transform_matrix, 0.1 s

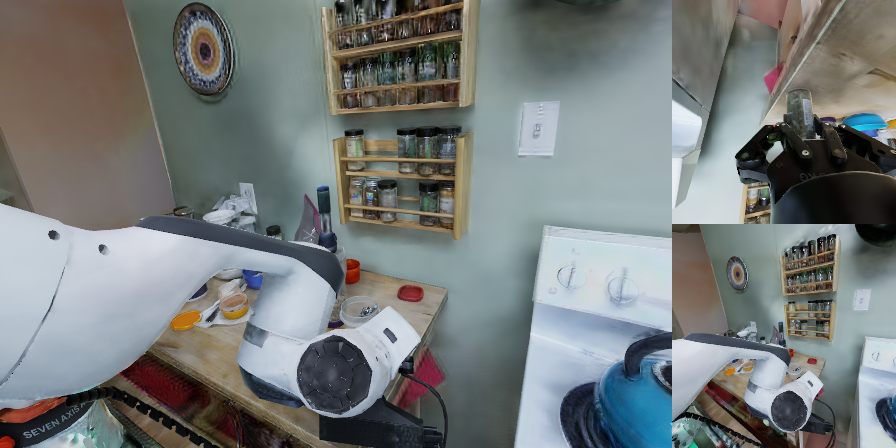R 370 -375 54, 72 26 -65, -35 94 -1, 46. Camera -70 -618 519, 77 54 -35, 54 -83 -9
matrix: -0.604 -0.350 0.716 0.370 -0.231 0.937 0.263 -0.375 -0.763 -0.007 -0.646 0.054; gripper: 0.046

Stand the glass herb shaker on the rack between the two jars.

matrix: -0.603 -0.344 0.720 0.366 -0.221 0.939 0.263 -0.375 -0.766 -0.001 -0.643 0.077; gripper: 0.006
